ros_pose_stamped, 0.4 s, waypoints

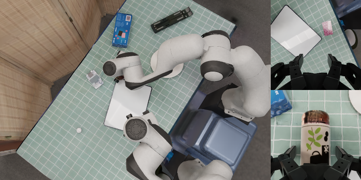R 642 -63 35, 0 -34 -94, -100 -1 0, 85. L 390 212 306, 0 0 -100, -87 49 0, 55. Camera 388 215 1371, 10 -14 -99, -84 -55 0
right_pose: {position: {x: 0.6425, y: -0.0634, z: 0.0353}, orientation: {x: 0.699, y: -0.693, z: 0.123, w: 0.123}}
right_gripper: {position: 0.0848}
left_pose: {position: {x: 0.3899, y: 0.2117, z: 0.3058}, orientation: {x: -0.507, y: 0.862, z: -0.002, w: 0.001}}
left_gripper: {position: 0.0547}

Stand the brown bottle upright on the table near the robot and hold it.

right_pose: {position: {x: 0.6428, y: -0.0639, z: 0.0356}, orientation: {x: 0.700, y: -0.694, z: 0.121, w: 0.122}}
right_gripper: {position: 0.0450}
left_pose: {position: {x: 0.3893, y: 0.2119, z: 0.3059}, orientation: {x: -0.507, y: 0.862, z: -0.001, w: 0.000}}
left_gripper: {position: 0.0540}
